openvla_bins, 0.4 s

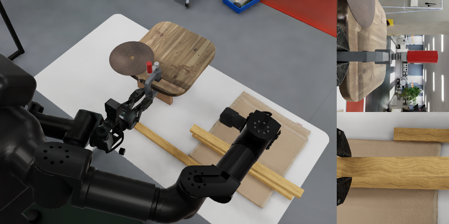R 264 163 1252, -5 48 88, 60 -69 41, 30. L -72 -75 1306, 56 -66 50, 83 47 -32, 14. Camera 1270, -1 -54 -84

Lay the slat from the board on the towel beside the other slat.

117 169 183 126 128 129 0 128 128 128 128 128 128 0
